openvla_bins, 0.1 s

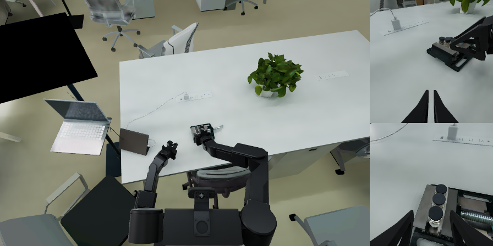R 87 69 1371, -38 -41 83, 90 -35 24, 48. L -56 142 1315, 53 -51 68, 83 45 -31, 7. Camera 1257, -1 -55 -84

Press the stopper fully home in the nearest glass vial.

137 126 128 122 129 121 124 136 120 130 121 122 124 18
